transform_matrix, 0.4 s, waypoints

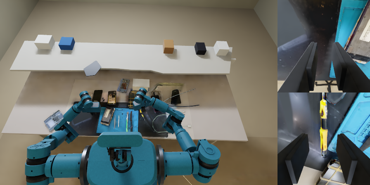R 488 -113 55, 0 0 -100, -38 93 0, 34. L 440 273 89, 0 -1 -100, 0 -100 1, 18. Camera -117 -45 1299, 53 -3 -85, -2 -100 3
right matrix: -0.926 -0.377 0.002 0.488 -0.377 0.926 0.002 -0.113 -0.002 0.001 -1.000 0.055; gripper: 0.034
left matrix: 1.000 0.001 0.005 0.440 0.001 -1.000 -0.008 0.273 0.005 0.008 -1.000 0.089; gripper: 0.018

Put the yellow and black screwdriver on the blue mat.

right matrix: -0.918 -0.396 0.002 0.468 -0.396 0.918 0.007 -0.115 -0.005 0.006 -1.000 0.024; gripper: 0.023
left gripper: 0.017
